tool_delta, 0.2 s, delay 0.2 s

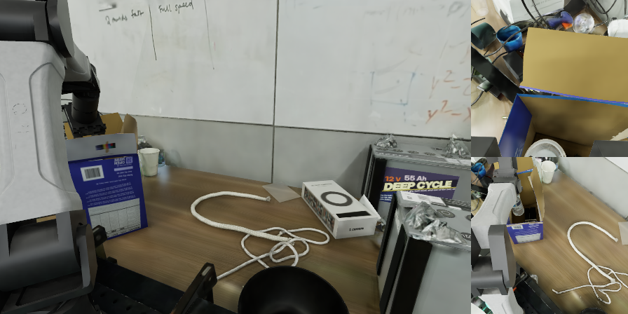R -449 188 667, -54 64 54, 72 2 70, 26. Camera 419, -1 34 94, 100 2 0

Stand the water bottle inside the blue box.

R485493531507503494474
